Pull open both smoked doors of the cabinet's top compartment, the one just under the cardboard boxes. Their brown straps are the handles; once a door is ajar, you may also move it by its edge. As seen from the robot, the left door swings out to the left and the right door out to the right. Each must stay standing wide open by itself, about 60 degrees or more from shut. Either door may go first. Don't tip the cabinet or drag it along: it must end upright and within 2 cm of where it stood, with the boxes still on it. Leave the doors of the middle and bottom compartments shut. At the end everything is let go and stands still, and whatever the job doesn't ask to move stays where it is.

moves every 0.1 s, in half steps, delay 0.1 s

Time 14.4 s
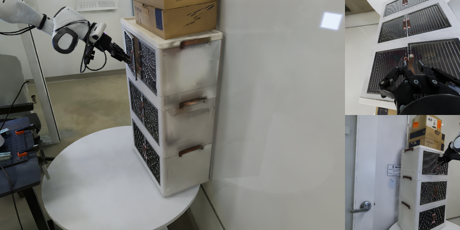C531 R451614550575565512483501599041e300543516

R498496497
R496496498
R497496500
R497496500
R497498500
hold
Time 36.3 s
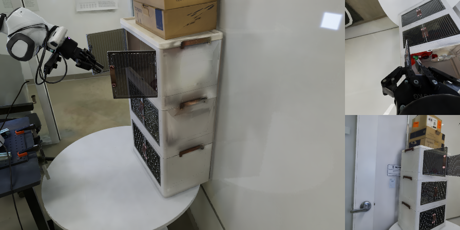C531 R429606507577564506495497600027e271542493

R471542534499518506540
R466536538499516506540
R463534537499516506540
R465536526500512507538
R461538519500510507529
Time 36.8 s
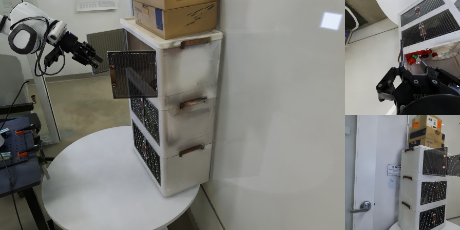C531 R426603517578563499504497600072e268541503

R460538510500508510519
R456536505500508510510
R457538502498506511500
R457540502498506511500
R463544497498506511500
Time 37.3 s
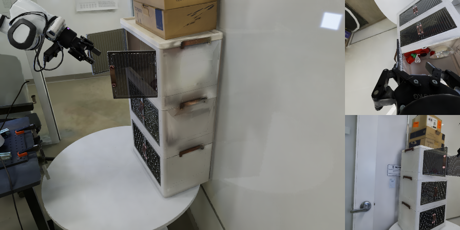C531 R424600520578563498505496600086e265541506

R462542499498506511500
R462540499498504511500
R463542497497504510500
R468546494497504510500
R470552493498504511500
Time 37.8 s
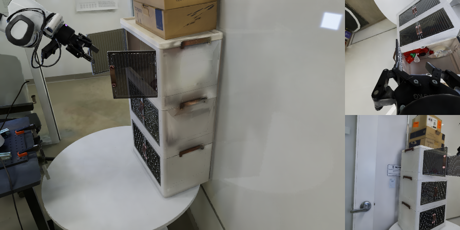C531 R422598521578562498506497600086e263541506

R473554490498504511500
R474554489498504511500
R474554489500504510500
R478544491499504508500
R485528494
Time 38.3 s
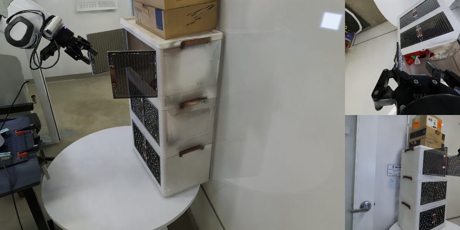C531 R420603520576565496507498600086e262541507

R493512498
hold
hold
R503496500
hold
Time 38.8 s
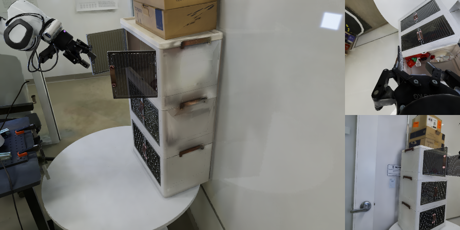C531 R418605520575566495508498600086e261542508

hold
hold
hold
hold
hold
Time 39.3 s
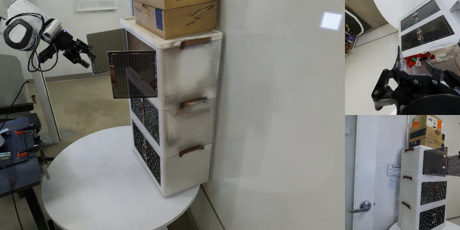C531 R418605520575566495508498600086e261542508

hold
hold
hold
hold
hold
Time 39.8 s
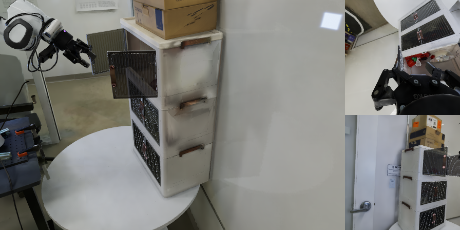C531 R418604520575566495508498600086e261542508

done
